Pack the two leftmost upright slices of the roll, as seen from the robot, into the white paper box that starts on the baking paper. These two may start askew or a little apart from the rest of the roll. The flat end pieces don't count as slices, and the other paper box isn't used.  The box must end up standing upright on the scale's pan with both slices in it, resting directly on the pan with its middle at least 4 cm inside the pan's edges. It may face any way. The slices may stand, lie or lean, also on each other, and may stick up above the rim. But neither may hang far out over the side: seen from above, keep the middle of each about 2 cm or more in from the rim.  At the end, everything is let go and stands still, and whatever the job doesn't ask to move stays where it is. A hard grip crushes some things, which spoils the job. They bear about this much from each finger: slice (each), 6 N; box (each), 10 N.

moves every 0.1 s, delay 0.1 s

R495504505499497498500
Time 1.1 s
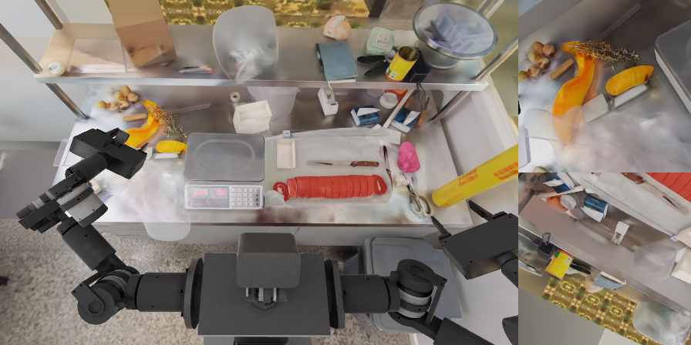C566 R627665299502564576415541467086e645661196 L404680358502566576588535467086e366683312

R491509511497495496500
R480517523494490492500
R470524533492485489500
R464530538490483487500
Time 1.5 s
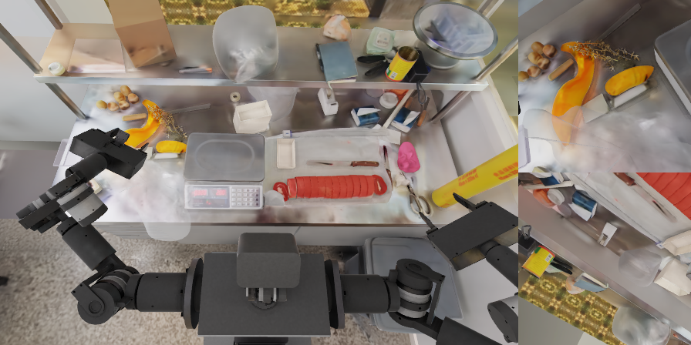C566 R619670306498568573424546455086e645654201 L404680358502566576588535467086e366683312

R462532541489482486500
R462533542489481485500
R462534542489480485500e470446555
R462534541489480485500e464451563
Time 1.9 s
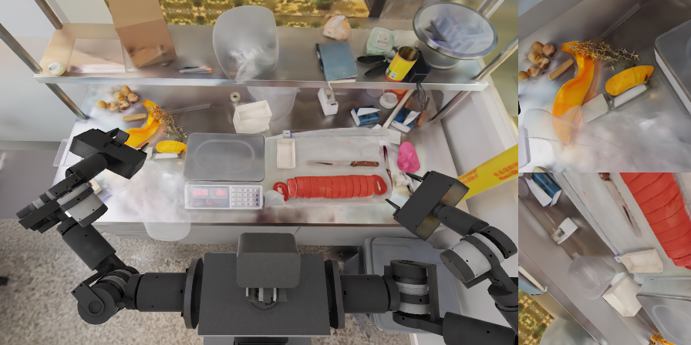C566 R603683323494579561452552429086e639633218 L404680358502566575588535467086e366683312

R462533541490481485500
R461533542490481485500
R461534542489481485500
R462534542492477484500
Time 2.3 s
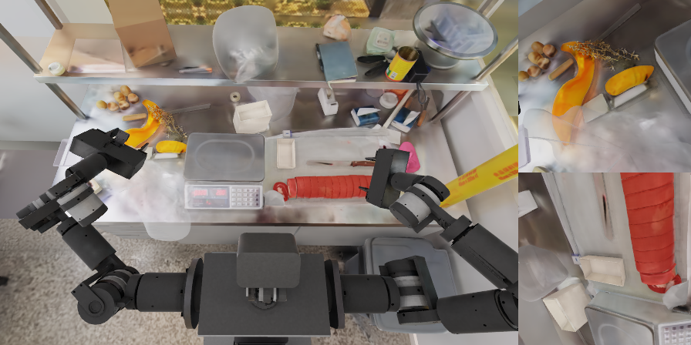C566 R586696341496588548487547413086e623618247 L404680358502566575588535467086e366683312

R462534542496473483500
R461533543499470482500
R460533542500467482500
R460533542500467483500
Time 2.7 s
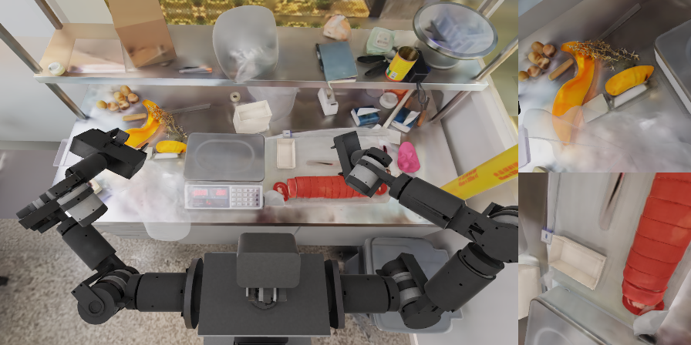C566 R569708359500590544536541416086e609618275 L404680358502566575588535467086e366683312

R461533542500467483500
R461533542500467482500
R460533542501467482500
R460534542501467483500
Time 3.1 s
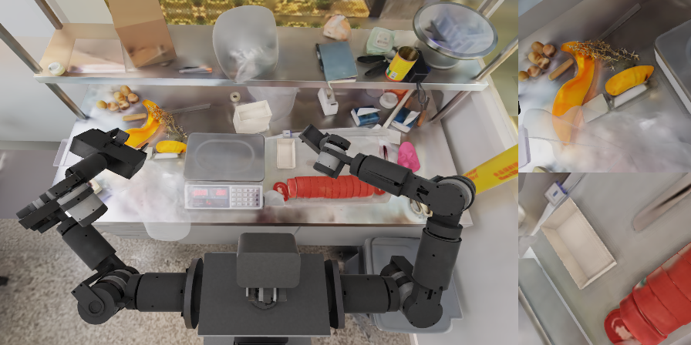C566 R552721378500589546581526448086e596629297 L404680358502566575588535467086e366683312

R460534541500467483500
R465537535500470484500
R470541529500474486500
R482545517500486493500
